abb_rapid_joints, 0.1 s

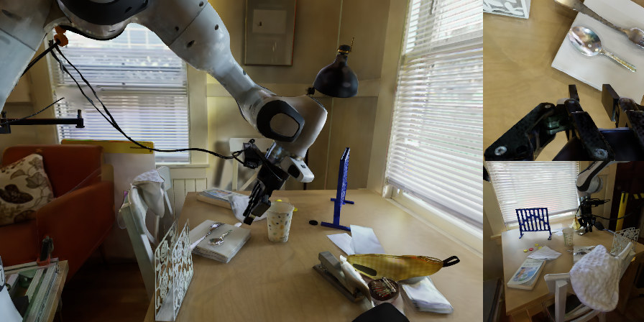R joints 5 33 -1 -98 17 108 16, 559 107 125, -38 24 -89, 36 93 10, 30. Camera 266 -515 440, 39 89 -23, 92 -40 2
MoveAbsJ [5.4,33.0,-1.5,-98.3,16.8,107.8,16.1], vmax, fine, tool0;
g_MoveTo 30.5;

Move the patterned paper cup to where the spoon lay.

MoveAbsJ [1.9,41.2,-2.1,-87.6,23.0,100.9,24.2], vmax, fine, tool0;
g_MoveTo 71.1;
